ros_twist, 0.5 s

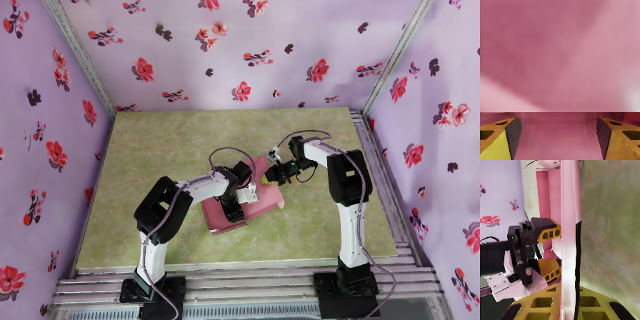R 347 -67 76, -27 87 -40, 13 -38 -91, 1. L 268 47 16, 1 -12 -99, -96 -28 2, 59. Camera -150 43 986, 55 -2 -84, -3 -100 1

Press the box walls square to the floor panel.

right_twist: {linear: {x: 0.000, y: 0.000, z: 0.000}, angular: {x: 0.00, y: 0.00, z: 0.00}}
right_gripper: {position: 0.000}
left_twist: {linear: {x: -0.003, y: -0.001, z: 0.000}, angular: {x: -0.01, y: 0.00, z: 0.00}}
left_gripper: {position: 0.060}
